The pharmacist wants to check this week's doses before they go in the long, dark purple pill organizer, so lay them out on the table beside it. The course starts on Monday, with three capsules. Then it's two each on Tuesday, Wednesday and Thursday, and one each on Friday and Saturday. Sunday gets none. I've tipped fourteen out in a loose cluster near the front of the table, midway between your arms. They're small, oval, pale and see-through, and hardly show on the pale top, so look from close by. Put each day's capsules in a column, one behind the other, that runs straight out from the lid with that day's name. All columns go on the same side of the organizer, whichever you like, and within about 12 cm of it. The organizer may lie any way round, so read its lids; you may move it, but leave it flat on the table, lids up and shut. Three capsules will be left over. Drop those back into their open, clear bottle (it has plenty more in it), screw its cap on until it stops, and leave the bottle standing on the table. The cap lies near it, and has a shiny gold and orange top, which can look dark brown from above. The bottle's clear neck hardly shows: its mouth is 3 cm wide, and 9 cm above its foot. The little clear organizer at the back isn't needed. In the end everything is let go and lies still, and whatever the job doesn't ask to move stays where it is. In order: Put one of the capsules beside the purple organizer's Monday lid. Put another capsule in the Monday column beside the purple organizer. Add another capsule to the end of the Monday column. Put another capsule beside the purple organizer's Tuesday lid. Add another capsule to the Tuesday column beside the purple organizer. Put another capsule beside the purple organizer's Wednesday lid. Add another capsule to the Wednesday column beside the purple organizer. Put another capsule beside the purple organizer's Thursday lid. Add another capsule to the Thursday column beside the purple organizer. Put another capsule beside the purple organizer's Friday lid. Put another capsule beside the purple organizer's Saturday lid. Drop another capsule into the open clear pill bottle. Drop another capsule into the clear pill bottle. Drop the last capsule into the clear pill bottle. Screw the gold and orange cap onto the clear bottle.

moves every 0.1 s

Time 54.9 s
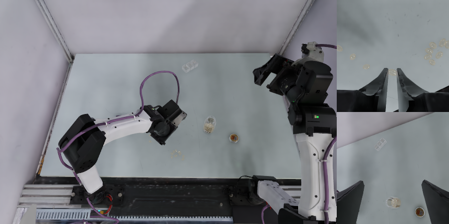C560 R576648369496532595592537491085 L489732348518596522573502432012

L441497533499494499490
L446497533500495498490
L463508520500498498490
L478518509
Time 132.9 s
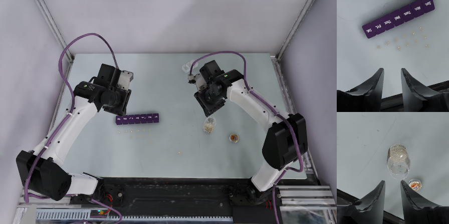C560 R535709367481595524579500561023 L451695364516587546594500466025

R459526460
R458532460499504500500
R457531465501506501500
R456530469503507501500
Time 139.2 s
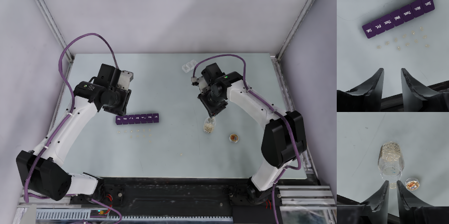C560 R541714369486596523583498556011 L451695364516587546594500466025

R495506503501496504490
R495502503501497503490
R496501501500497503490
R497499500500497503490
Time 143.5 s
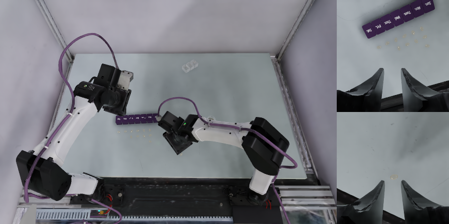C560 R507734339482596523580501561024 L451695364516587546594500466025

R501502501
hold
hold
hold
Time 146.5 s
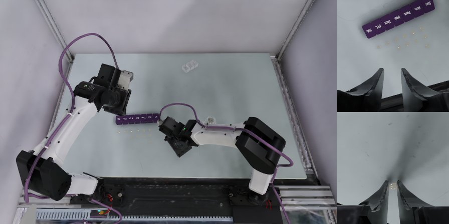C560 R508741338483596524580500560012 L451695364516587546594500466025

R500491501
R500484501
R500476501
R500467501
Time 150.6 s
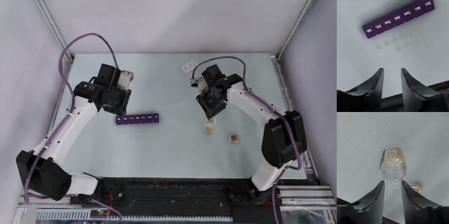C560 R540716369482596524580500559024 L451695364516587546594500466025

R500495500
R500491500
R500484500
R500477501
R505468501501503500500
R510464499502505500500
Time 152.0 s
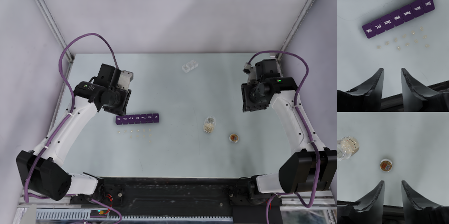C560 R575697366495590544600501509024 L451695364516587546594500466025

R523491500506513500500
R511494501505507499500
R505495501503504499500
R503495501503502499500
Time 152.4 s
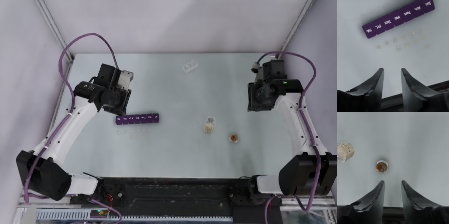C560 R578697366498589546600501502024 L451695364516587546594500466025

R503494501503502499500
R503494501503502499500
R503494501503502499500
R503495500503502499500
R502497500
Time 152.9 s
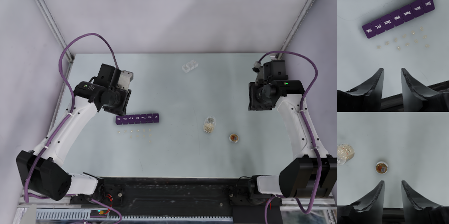C560 R578695366499587549600501500024 L451695364516587546594500466025

hold
R501502500
R500503500
R500502500
R500502500
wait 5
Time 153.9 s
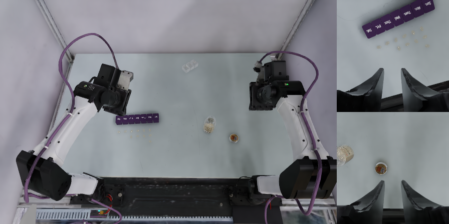C560 R579695366500587550600500500024 L451695364516587546594500466025

R496513497494500500538
R492523493489500500538
R486544486480500500528
R480559480473500500500
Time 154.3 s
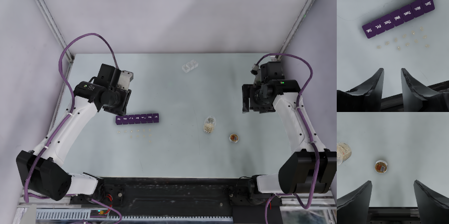C560 R578702365500591541600501499062 L451695364516587546594500466025

R475568474468500500500
R474569471466501500500
R478561473471502499500
R482552475475502499500
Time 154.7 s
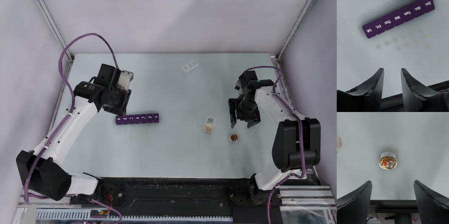C560 R571722360500599513600501499062 L451695364516587546594500466025

R487537482484501500500
R491526490492501500500
R493513495497500501500
R493505496
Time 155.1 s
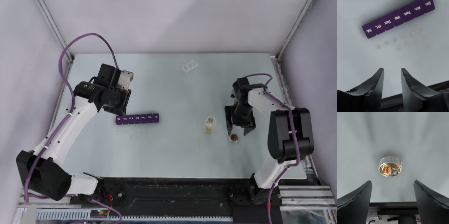C560 R570732356501600501600499496062 L451695364516587546594500466025

R494501496
R494501494497499501500
R494501493496499501500
R494501492496499501500
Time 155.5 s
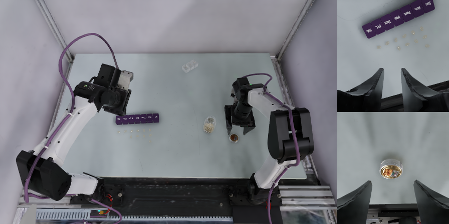C560 R569733357501600502600499496062 L451695364516587546594500466025

R495501492496498501500
R496500493497499501500
R498500495
R499500496
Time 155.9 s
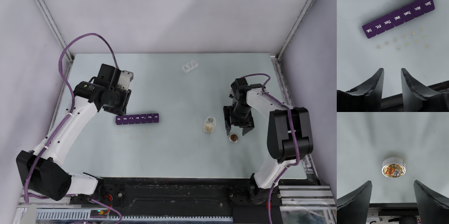C560 R568733356500600501600500497062 L451695364516587546594500466025

R500500497
hold
hold
hold
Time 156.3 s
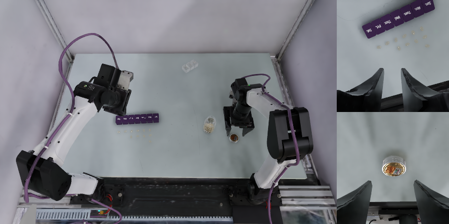C560 R568733356500600499600500497062 L451695364516587546594500466025

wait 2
R501506503
R501511505
R502514506
R501514506
R501511508
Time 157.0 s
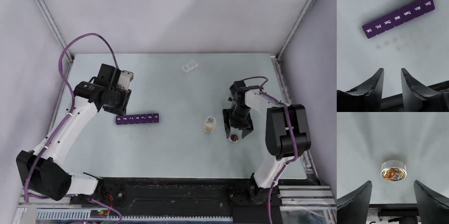C560 R568736354500600496600499497062 L451695364516587546594500466025

R501510508503500500500
R501507508503500500500
R501508507
R501508507
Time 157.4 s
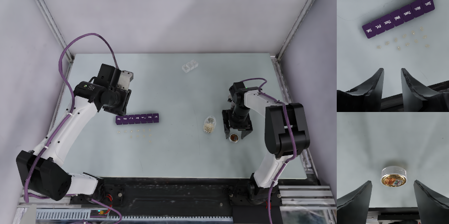C560 R568739355500600496600499497062 L451695364516587546594500466025

R501509507
R501507507
R501504507
R501502507503500500500
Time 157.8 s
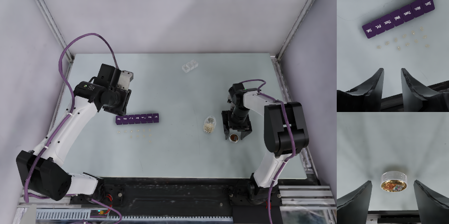C560 R568741355500600496600499497062 L451695364516587546594500466025

R501501506
R501501506
R501500505
R501500504
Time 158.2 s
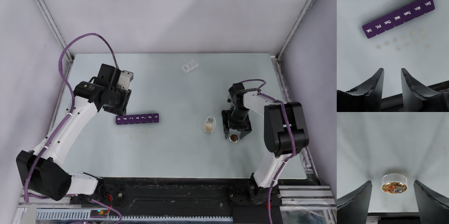C560 R568741356500600498600500497062 L451695364516587546594500466025

R501500502
hold
hold
hold
hold
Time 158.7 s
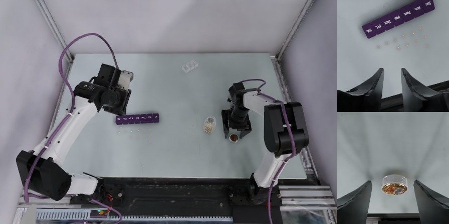C560 R568741357500600499600500497062 L451695364516587546594500466025

R500499500500500500460
R500499500500500500460
R500499500500500500460
R500499500500500500463
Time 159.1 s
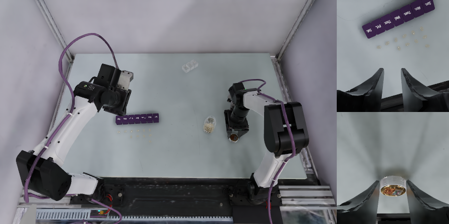C560 R568741357500600499600500497038 L451695364516587546594500466025

R500499500500500500463
R500500500500500500463
R500487500 L510504500503500499540
R500474500 L521507499507501497540
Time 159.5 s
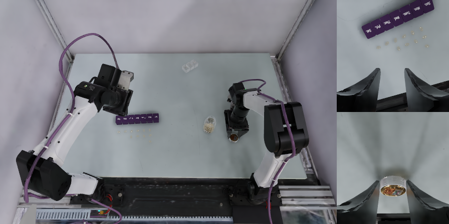C560 R568741356500600498600500497038 L453696364517587546594500465049

R499451502 L541514497514501494540
R497429504502499501490 L554517496520501491522
R490416506503496501490 L563514500526499488518
R485413502501493500490 L567510507529497485508
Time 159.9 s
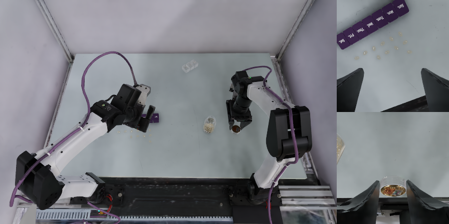C560 R567723361500600502600500498038 L469705358525580554590502457084

R466434503498485499490 L568508513531495483500
R449455504495478499490 L569506514532494482500
R440480506494473498490 L570504515532494481500
R440498509493473497490 L571505515532494481500
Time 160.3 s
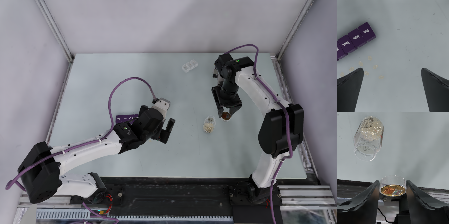C560 R553708366499600504599501516038 L487712356534565568588503453085

R458507507494479497490 L571505514532494480500
R473507506497485498490 L570502513532495479500
R489509503499491499490 L571497511532495477500
R495511502500495500490 L570493510533496476500
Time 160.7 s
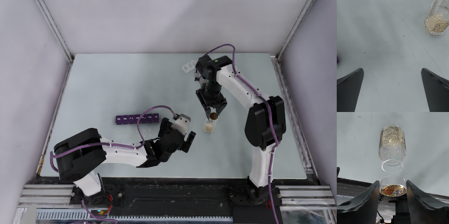C560 R542712368500600499594500533038 L509723355542543580587506451085

R498509503501497500490 L568490508532496476500
R498508502 L566486507531497476500
R498505501 L557475509527497477500
R498503501 L546466508523497478500
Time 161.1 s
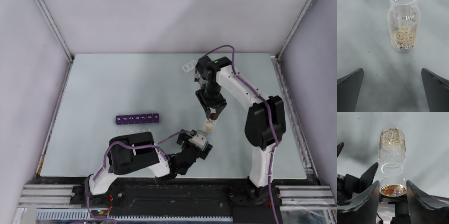C560 R542714368500600499594500534038 L530733354548515586586509450085

R499503501 L524463508516496482500
R499503500 L512467507511496486500
R499503500 L503476505506497491500
R499503500 L502484503504498494500
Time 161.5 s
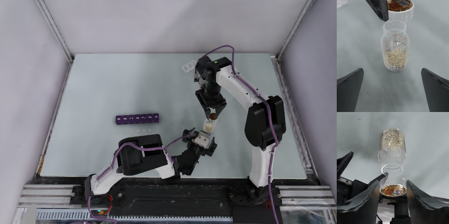C560 R541714368500600499594500535038 L534726356547501588588503453085

R499502500 L502490502502499496500
L502492502502499497500
L503494502
L502496501
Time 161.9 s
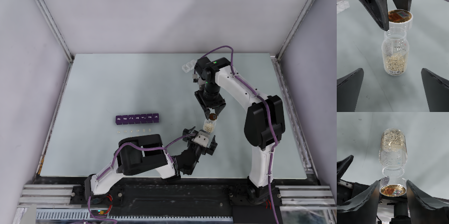C560 R541715368500600499593500536039 L535724356546498589589501454085

hold
L500502500
L500503500
L500502500
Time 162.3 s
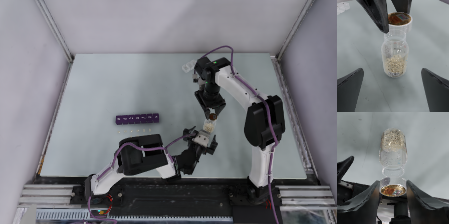C560 R541715368500600499593500536039 L535723356546498589589501454085

hold
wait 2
L506505509500500501495
L510509518500500501495
L510509517
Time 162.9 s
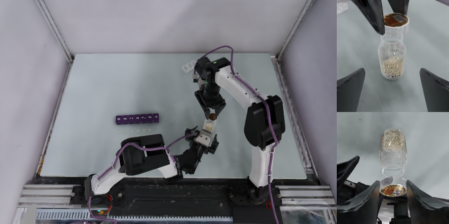C560 R541715368500600499593500536039 L537724358546497589589500454080

L508511520
L507510519
L510508519
L510508517
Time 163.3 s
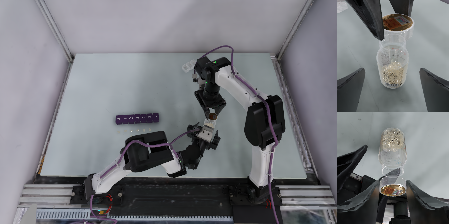C560 R541715368501600499593500536039 L540726363544497590590501456080

L507508513499502502500
L506508511
L505507510
L506507511
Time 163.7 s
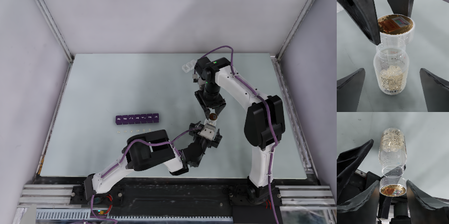C560 R541715368501600499593500536039 L541728365545497589589501455080

L505507512
L505506511
L503505509499502501486
L502504506499502501486
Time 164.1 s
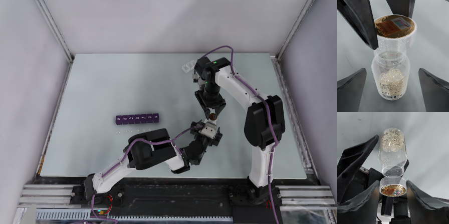C560 R541715368501600499593500536039 L542729367545497589589501455072

L501504504499502501490
L501503504
L501503504
L500503504
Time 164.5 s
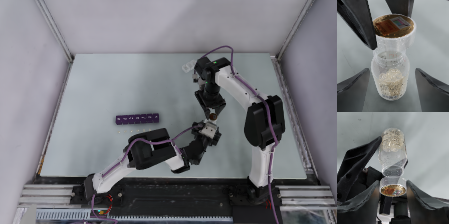C560 R541715368501600499593500536039 L543729368546498589589502454066

L500503504499501500460
L500502503500500500460
L501501501500500500460
L501501500500500500460
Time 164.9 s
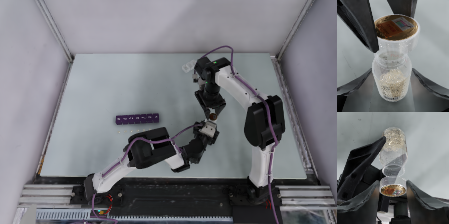C560 R541715368501600499593500536039 L543729369546498589589502454051

L500501499500500500460
L500501499500500500460
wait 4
R500504502500500500505
R500508505
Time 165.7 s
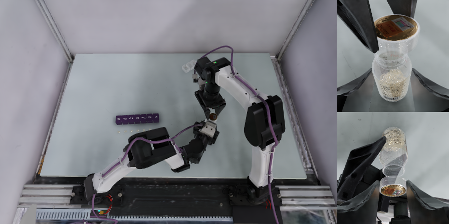C560 R541715368501600499593500536039 L543729369546498589589502454051

R500511505
R500515505
R500518503
R500519503
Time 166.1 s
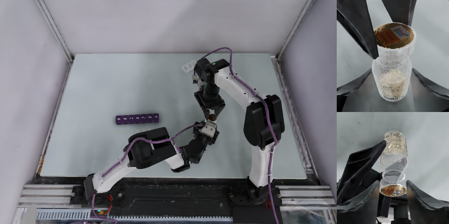C560 R541717368501600499593500536039 L543729369546498589589502454051

R500518503
R500517504
R501515502
R501511500
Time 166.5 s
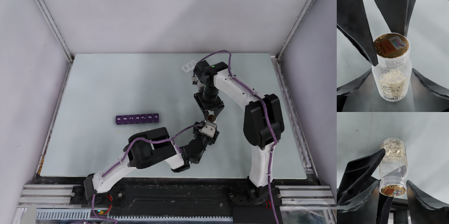C560 R541721370501600501593499536039 L543729369546498589589502454051

R501507500498515501500
R502505499498530501500
R502505498498543501500
R502505498498552502500
